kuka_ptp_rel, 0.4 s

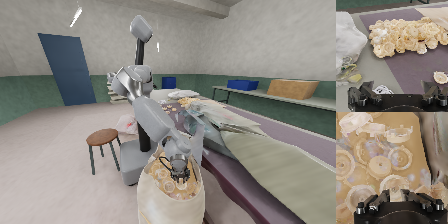R joints 38 -28 -108 61 7 36 -47, 42 -725 -83, 20 15 -97, 88 -47 11, 20. L joints 136 -50 -109 -124 -56 33 49, 297 425 228, 72 -36 -59, -42 -91 4, 88. Camera -176 -1035 471, 38 85 -37, 91 -40 1

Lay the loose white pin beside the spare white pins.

R: PTP_REL {A1 -10.74, A2 -6.61, A3 17.16, A4 12.21, A5 -0.16, A6 -2.13, A7 -9.00}
R: GRIP(21.5)
